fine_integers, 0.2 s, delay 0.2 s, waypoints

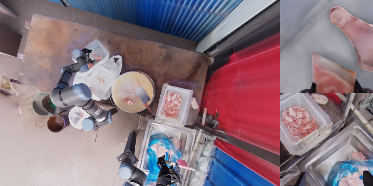R 376 -319 455, 46 1 -89, 0 -100 -1, 87. L 331 780 23, 0 0 -100, 76 -64 0, 54. Camera 507 152 1364, 2 3 -100, 78 -63 -1
37639,-31853,45480,-30473,87,-7354,8734,33068,77978,2292,28471,13237,-75,5419

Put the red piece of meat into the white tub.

37638,-31854,45481,-30473,87,-7354,8736,33071,77943,2237,28454,13258,-82,7203
